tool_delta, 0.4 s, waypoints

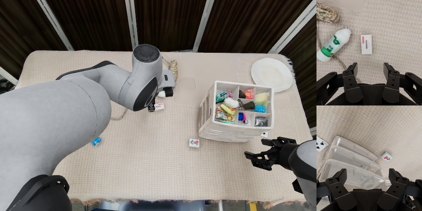R 343 656 105, -36 87 34, -84 -14 -53, 78. L -20 747 310, 1 100 -1, 13 -1 -99, 50. Camera 853, 2 93 37, 100 -2 0

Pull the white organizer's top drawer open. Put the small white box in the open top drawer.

R514473532503485529500 L530486552501499493499
